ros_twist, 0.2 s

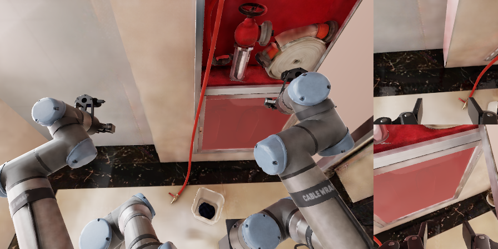R 384 -408 1048, 53 -28 -80, -38 -92 7, 48. L 377 308 953, 45 -3 -89, -6 -100 0, 59. Camera -87 -44 1570, 62 0 -79, -3 -100 -2

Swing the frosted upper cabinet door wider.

right_twist: {linear: {x: 0.040, y: -0.143, z: 0.014}, angular: {x: -0.27, y: -0.30, z: -1.01}}
right_gripper: {position: 0.007}
left_twist: {linear: {x: -0.003, y: -0.136, z: -0.240}, angular: {x: -0.03, y: 0.06, z: -0.15}}
left_gripper: {position: 0.060}
